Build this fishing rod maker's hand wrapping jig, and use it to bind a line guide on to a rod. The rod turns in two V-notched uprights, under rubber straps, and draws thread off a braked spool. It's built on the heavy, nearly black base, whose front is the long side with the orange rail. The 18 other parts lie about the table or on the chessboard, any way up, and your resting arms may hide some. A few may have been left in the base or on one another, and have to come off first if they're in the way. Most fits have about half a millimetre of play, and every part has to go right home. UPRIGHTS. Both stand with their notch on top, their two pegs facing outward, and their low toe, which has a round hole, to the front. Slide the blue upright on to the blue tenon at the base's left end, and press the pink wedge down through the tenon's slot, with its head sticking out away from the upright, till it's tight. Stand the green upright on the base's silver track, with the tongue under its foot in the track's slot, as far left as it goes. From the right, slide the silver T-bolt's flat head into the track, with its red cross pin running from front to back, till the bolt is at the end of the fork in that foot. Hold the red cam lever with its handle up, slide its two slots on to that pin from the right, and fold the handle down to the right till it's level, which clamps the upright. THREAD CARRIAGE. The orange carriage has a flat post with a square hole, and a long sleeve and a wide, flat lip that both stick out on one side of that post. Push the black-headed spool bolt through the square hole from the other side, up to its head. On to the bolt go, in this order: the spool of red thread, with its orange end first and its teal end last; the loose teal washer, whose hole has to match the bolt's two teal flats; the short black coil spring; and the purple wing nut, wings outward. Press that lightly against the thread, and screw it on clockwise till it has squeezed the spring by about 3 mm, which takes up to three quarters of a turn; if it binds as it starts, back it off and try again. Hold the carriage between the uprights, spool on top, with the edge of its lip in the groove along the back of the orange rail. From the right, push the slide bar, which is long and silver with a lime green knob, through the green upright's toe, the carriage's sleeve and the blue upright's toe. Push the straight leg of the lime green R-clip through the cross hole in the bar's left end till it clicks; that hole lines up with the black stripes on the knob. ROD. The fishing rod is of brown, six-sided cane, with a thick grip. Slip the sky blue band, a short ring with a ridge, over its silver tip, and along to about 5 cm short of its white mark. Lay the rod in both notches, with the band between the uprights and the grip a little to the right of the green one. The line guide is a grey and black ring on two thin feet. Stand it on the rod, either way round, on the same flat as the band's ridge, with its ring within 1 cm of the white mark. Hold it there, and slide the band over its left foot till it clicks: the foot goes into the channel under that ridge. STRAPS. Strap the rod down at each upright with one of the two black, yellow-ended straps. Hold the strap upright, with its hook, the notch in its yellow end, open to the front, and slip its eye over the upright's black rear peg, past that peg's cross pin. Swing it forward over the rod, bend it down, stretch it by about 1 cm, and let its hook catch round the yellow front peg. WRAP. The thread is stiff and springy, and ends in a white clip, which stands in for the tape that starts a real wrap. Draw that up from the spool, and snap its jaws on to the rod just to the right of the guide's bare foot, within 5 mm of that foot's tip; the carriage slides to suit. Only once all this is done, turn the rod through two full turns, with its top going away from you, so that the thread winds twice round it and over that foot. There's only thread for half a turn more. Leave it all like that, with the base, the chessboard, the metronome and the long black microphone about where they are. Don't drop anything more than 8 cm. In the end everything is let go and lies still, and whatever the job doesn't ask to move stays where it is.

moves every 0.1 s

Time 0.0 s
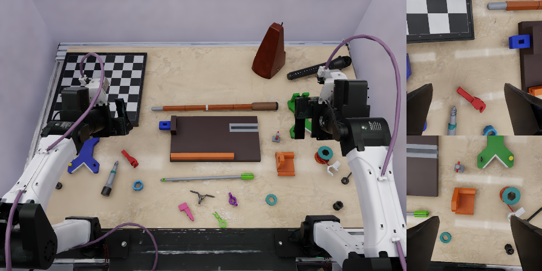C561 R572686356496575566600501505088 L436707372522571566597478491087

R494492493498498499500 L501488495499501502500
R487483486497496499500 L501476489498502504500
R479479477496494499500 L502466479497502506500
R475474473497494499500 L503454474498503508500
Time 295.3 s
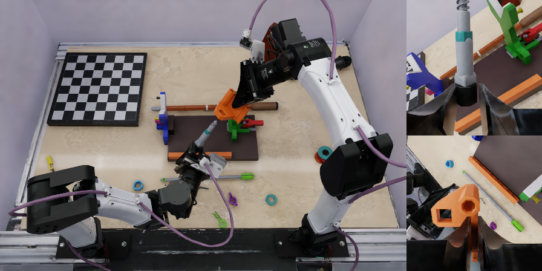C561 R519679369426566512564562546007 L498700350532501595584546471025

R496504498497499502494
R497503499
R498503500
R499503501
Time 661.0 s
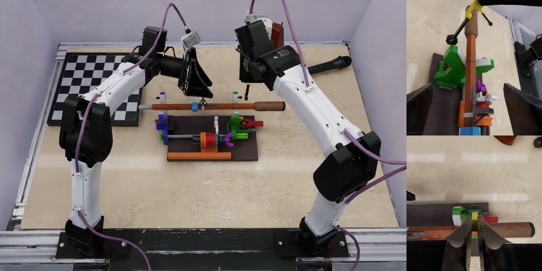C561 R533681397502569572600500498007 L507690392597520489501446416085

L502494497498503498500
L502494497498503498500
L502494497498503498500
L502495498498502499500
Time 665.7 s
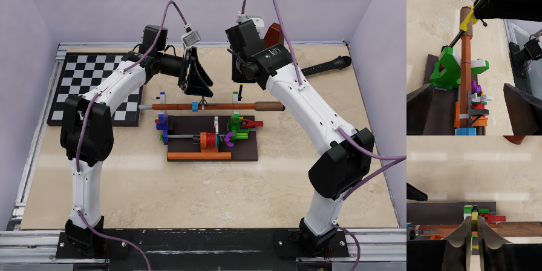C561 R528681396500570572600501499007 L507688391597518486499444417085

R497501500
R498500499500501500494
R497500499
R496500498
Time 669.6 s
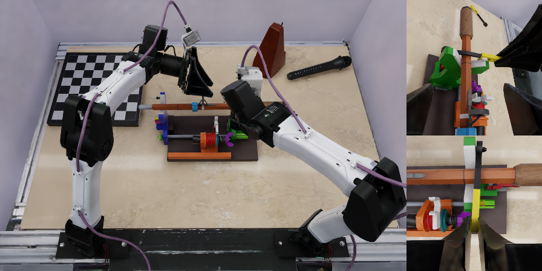C561 R526698372498568574600504499008 L507689392597518486499444417086

R507512494506501495500
R508512494510501495500
R508513495513502495500
R508515495514501494500
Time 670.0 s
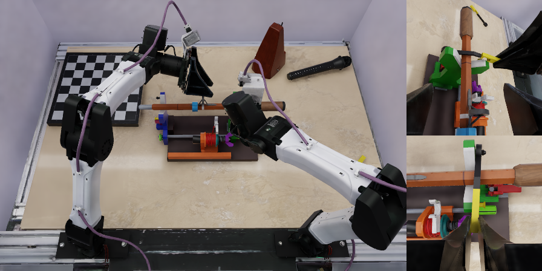C561 R526699372498557582600507498008 L507689392597518486499444417086

R508514496509501493490
R508514496503500492493
R508514496499500491493
R508514495497500492493
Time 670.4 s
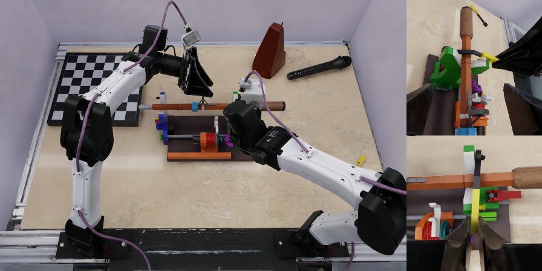C561 R526699373498550587600508498008 L507689392597518486499444417086

R508514495497500492493
R508514495496500492493
R507513495496500492493
R507513494496500492493
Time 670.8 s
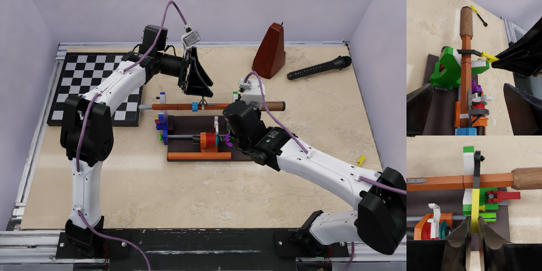C561 R526699373499549587600506498007 L507689392597518486499444417086

R507513494496500493493
R507513495496500494493
R507512495495500495494
R506512495495500495494
R506512495495500495494
R506511495496500496494
R505510496496500496494
R506511496496500496494
R505511496496500496494
R505511496496500496494
R505511496496500496494
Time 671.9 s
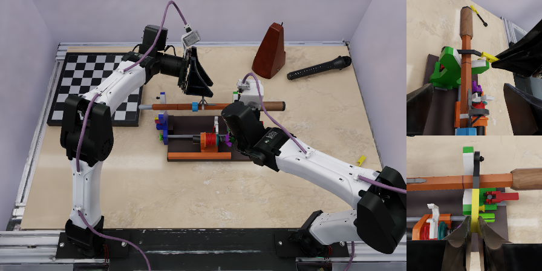C561 R526699373500548587600505498007 L507689392597518486499444417086

R505510496496500497494
R505511496496499497494
R505511496496499497494
R505511496496499497494
R506506497497500497494
R507502499498500497494
R508499500499500497494
R508495501500500497494
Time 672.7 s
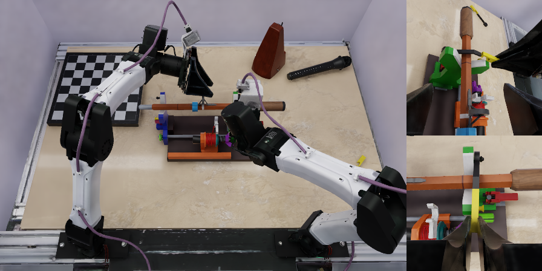C561 R527699373500548588600503498007 L507689392597518486499444417086

R507496500
R506496500
R505499499501500499494
R504501498503500499494
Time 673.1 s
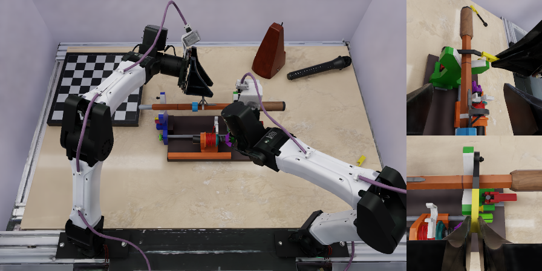C561 R527699373500548588600502499007 L507689392597518486499444417086

R504502498
R506505498503501499494
R505507498503501499494
R505510497503501498494
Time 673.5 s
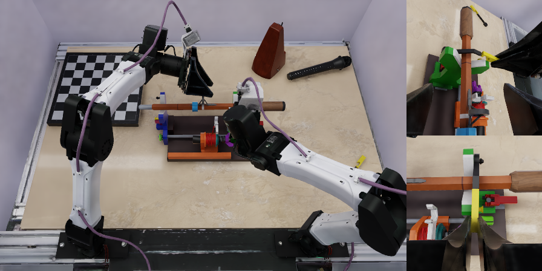C561 R527699373499545589600503499007 L507689392597518486499444417086

R505512497503501498494
R505511497
R505511498
R505511498498500498494
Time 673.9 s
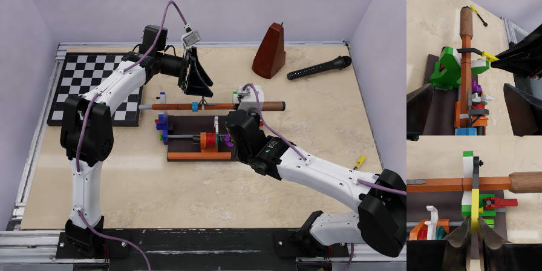C561 R527699373500540592600504499007 L507689392597518486499444417086

R505511497497500498494
R505512497497500497494
R505512497497500497494
R505512497497500497494
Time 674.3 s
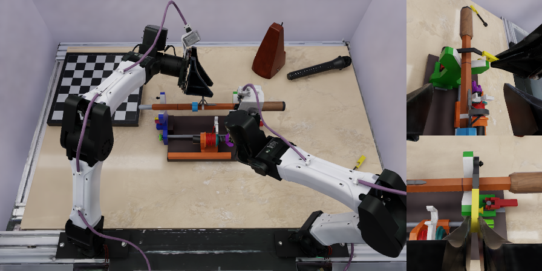C561 R527699373500539592600504499007 L507689392597518486499444417086

R505512497496500497494
R505512497496500497494
R505512497496500497494
R505512497496500497494
R505511497496500498494
R505511497497500498494
R506506499494500498494
R507502501492500498494
R507497502489500498494
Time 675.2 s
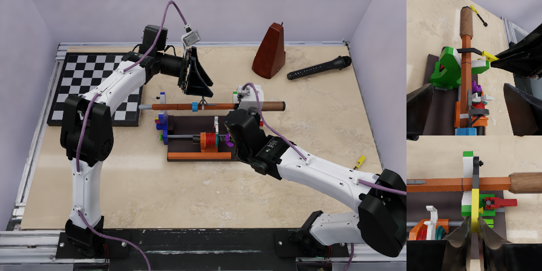C561 R527700373500542591600502499007 L507689392597518486499444417086

R508493503488500498494
R505491502492500500494
R504484504498502503494
R503488503502503504494
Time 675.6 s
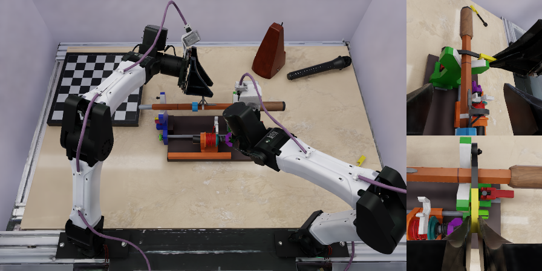C561 R528702372499552586600498502007 L507689392597518486499444417086

R502491502503503504494
R502491503503503504494
R502494502504503504494
R502497501505503504494
R502498501505503503494
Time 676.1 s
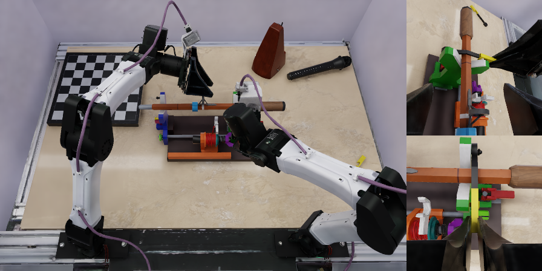C561 R528702372499550587600499502007 L507689392597518486499444417086

R502499500506503503494
R501501499506503502494
R501502499506503502494
R501500499504502502494
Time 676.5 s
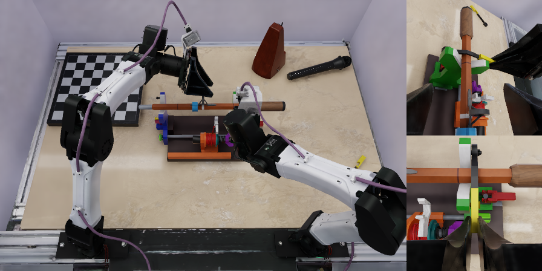C561 R528703372500545589600500500007 L507689392597518486499444417086

R501497500503502502494
R501496499
R501497499
R501497499
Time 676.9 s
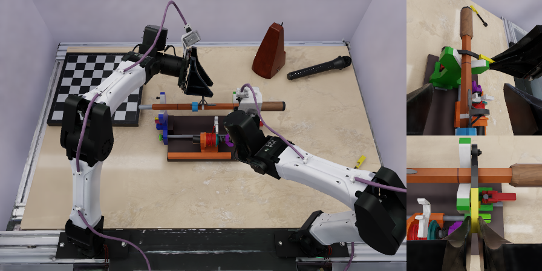C561 R528704372500545589600500500007 L507689392597518486499444417086

R502497499
R502497499
R501497499
R501497500
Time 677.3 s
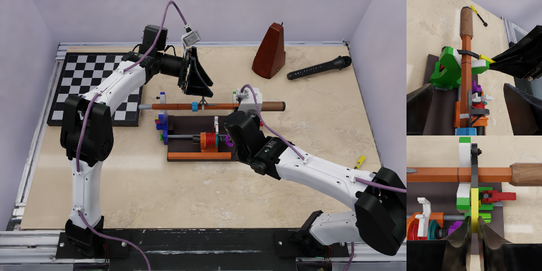C561 R528704372500545590600500500007 L507689392597518486499444417086

R501497500
R501497500
R501497500
R501497501
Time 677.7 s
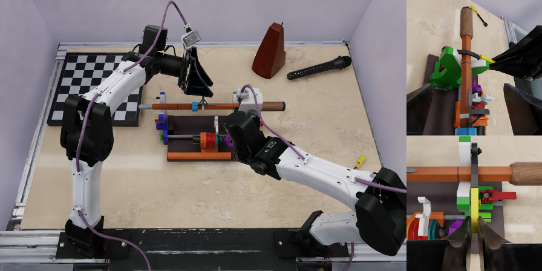C561 R528704372500545589600501500007 L507689392597518486499444417086

R501497501
R501497501
R501499500
R500501499502501501494
R500502498504501501494
R500503498505501501494
R500504498506501500494
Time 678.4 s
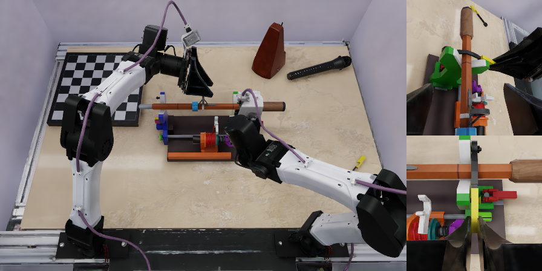C561 R528704371500542591600502499007 L507689392597518486499444417086

R499504499506501500494
R500503499504501499494
hold
hold
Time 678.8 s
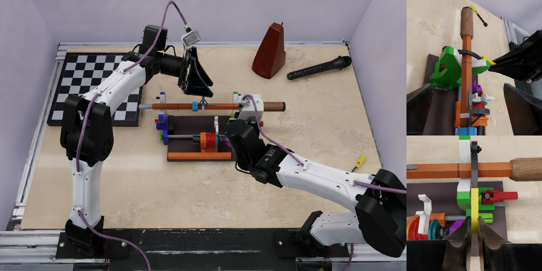C561 R527705370500539592600503498007 L507689392597518486499444417086

hold
hold
hold
hold
hold
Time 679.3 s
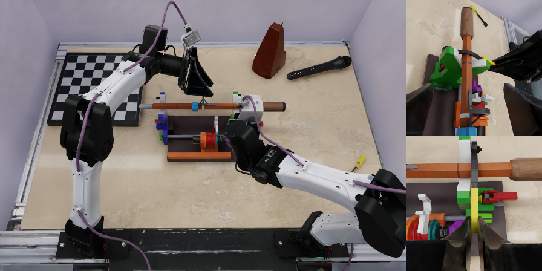C561 R528705370501538592600502499007 L507689392597518486499444417086

hold
R500502501503500500494
R500503501506500500494
R500504502508500500494
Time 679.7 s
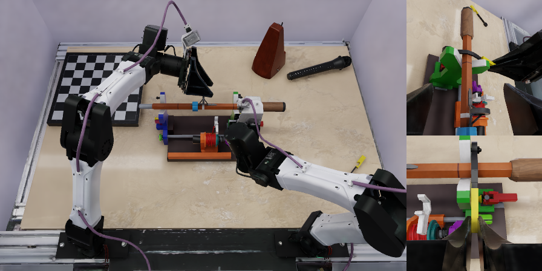C561 R528705370500535594600502499007 L507689392597518486499444417086

R500504502509500500494
R500504503509500500494
R500504503509500500494
R500504503510500500494
